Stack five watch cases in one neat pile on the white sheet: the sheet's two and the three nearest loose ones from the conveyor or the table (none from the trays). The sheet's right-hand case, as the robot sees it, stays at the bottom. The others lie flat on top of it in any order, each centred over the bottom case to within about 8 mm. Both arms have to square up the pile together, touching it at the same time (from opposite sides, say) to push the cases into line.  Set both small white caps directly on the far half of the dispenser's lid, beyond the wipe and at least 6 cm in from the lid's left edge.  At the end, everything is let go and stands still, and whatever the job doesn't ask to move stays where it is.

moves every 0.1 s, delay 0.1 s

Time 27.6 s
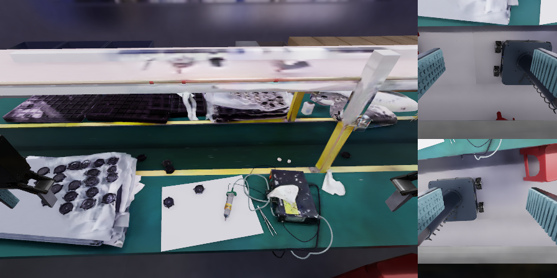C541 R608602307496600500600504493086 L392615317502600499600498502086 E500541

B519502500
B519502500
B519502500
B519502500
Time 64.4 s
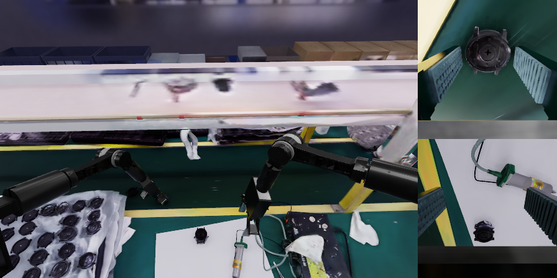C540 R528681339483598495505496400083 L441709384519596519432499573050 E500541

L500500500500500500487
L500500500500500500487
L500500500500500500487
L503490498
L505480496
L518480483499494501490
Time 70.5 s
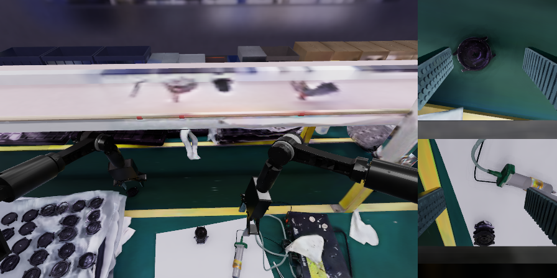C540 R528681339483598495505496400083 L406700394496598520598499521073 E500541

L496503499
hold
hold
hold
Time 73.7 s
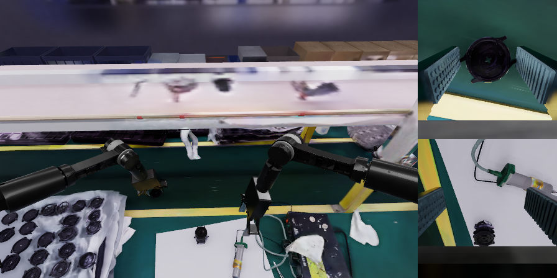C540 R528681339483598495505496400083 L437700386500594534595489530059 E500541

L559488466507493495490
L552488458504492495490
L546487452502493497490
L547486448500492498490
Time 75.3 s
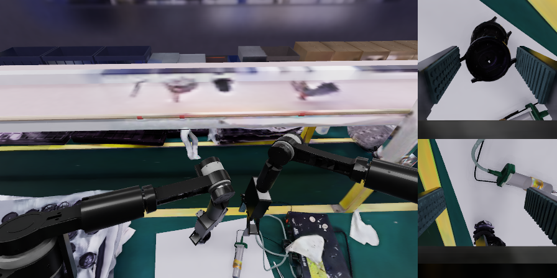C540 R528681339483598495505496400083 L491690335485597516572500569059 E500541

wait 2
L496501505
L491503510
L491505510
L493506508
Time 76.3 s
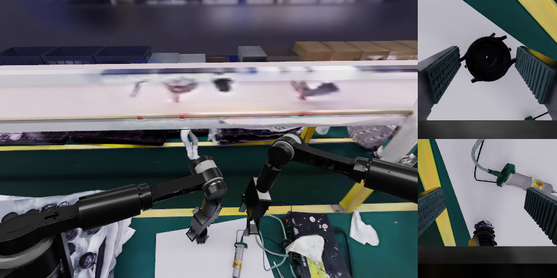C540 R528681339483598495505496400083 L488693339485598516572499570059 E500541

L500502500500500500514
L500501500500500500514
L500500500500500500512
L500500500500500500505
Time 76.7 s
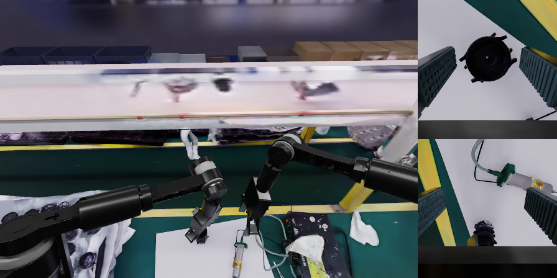C540 R528681339483598495505496400083 L488694339485598516572499570069 E500541

hold
hold
R492507500500500499460 L497490500
R484514500500500499460 L494480500
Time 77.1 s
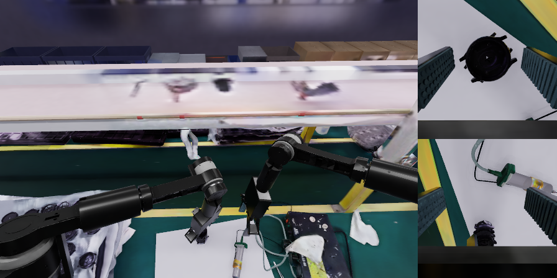C540 R527681339484599495504496400079 L488694338485598516572499570070 E500541

R478518499501500498466 L482484500501492497500
R476519498501500497486 L471492499502484493500
R475520498500499497505 L467498499503476490500
R475520498500499497505 L466502501503468487500
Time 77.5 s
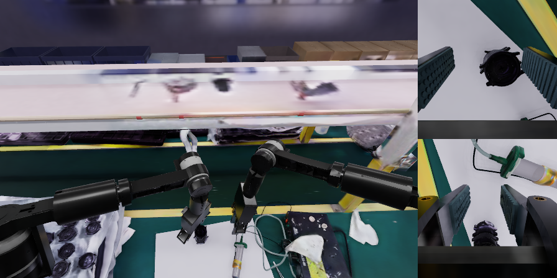C540 R519689339487599496504496400036 L479689337490598516558493581070 E500541

R476520499500500497500 L475513500502466487469
R475519498500500498500 L485524500502467487469
R474518496500499498500 L499527500501474489477
R477518497500499497500 L507527500499481492500
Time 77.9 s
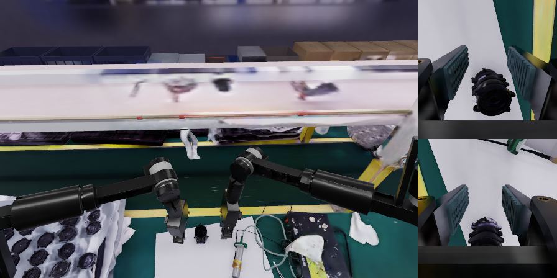C540 R509697339492600496504496400038 L472695338502598518509482598038 E500541

R481514498 L509519500500490496506
R485509498500500498500 L508513499
R493504499 L505506500
R497501498 L502502500
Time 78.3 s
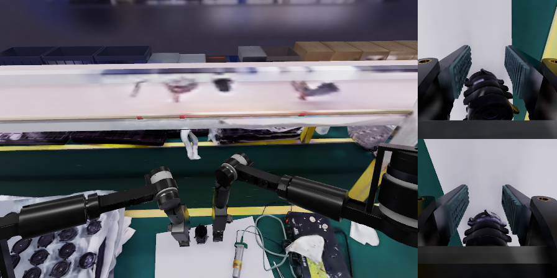C540 R502703339495600496504496400038 L475702338505598518496482598037 E500541

hold
hold
hold
hold
R497499500500500500462 L503499500499500500462
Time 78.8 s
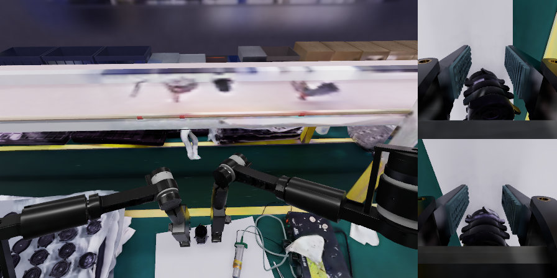C540 R502703338495600496504496400038 L475703338505598518496482598037 E500541

R495499500500500500462 L505499500499500500462
R494500500500500500474 L506499500500500500474
R493500500500500500494 L507500500500500500494
R494499499 L506500499
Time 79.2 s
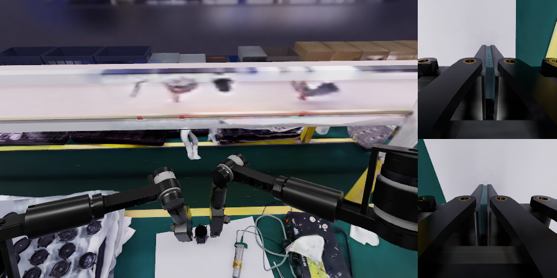C540 R500703338496600496504496400000 L478703338505598517496483598000 E500541

R494500499 L505500500
R495500500 L505500500
R495499500 L504500500
R496500499 L504500500
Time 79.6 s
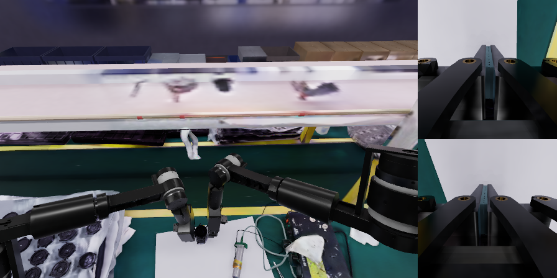C540 R498703338496600496504496400000 L480703338505598517496483598000 E500541

R496500499 L503499500
hold
hold
hold
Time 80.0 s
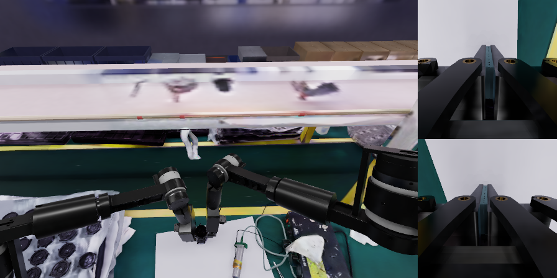C540 R497703338496600496504496400000 L480703338504598517496483599000 E500541

hold
R501499501 L500500500
R503499501501499501500 L498501500501500500500
R505500501 L496500500
R507500502 L494500500
R511500501 L489500500
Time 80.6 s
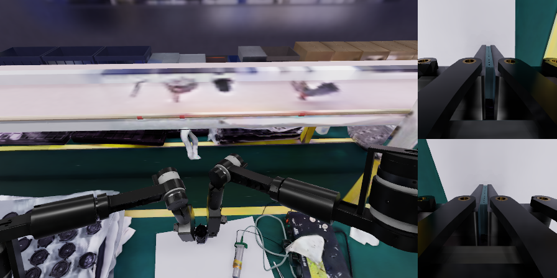C540 R498703338495600497505497400000 L480703338505598518496482598000 E500541

R514500501 L486500500
R517490501499501501540 L484490500499500499540
R517480501499501502540 L484480499498500497540
R522471502500500503540 L479471498497500496540
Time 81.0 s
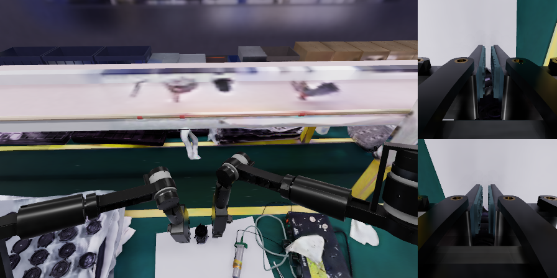C540 R503700338493600496505497400016 L474700337506598516496484599016 E500541

R529466503500500504540 L471467500496500495540
R531464503500500505540 L470464500496500495540
R531465503500501505533 L469466499496500495534
R527474504500501504517 L475473501497500496518
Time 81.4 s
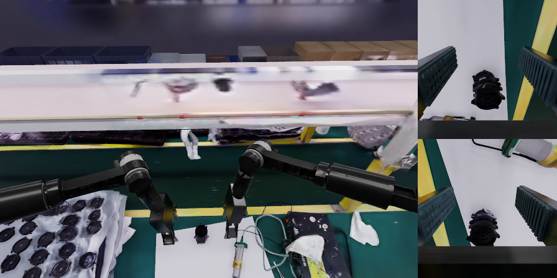C540 R514686339486599496506497400073 L463686336514598511496490599072 E500541

R521481504500501503506 L481480500497499497506
R511490502 L490490500
R504497501 L497498500
hold
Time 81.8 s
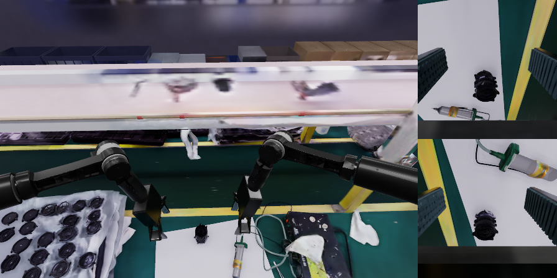C540 R520679340482598496505497400083 L457679337518598508495493600082 E500541

hold
hold
hold
hold
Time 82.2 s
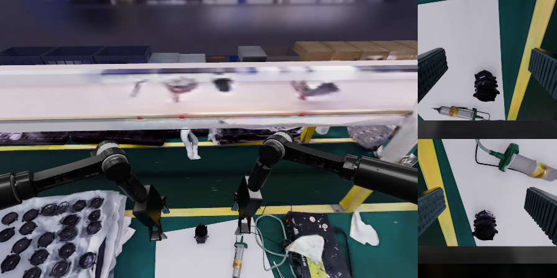C540 R520679339482598496505497400083 L457679336518598508495493600082 E500541

hold
hold
hold
hold
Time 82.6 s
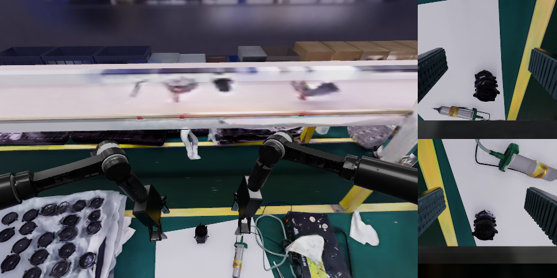C540 R520679339482598496505497400083 L457679336518598508495493600082 E500541

hold
hold
hold
hold
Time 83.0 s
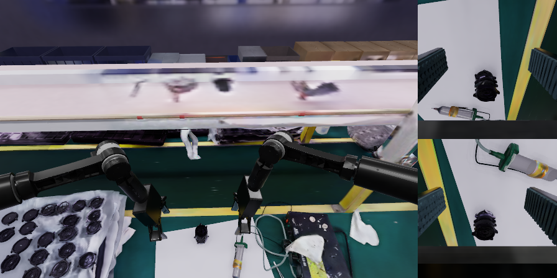C540 R520679339482598496505497400083 L457679336518598508495493600082 E500541

done
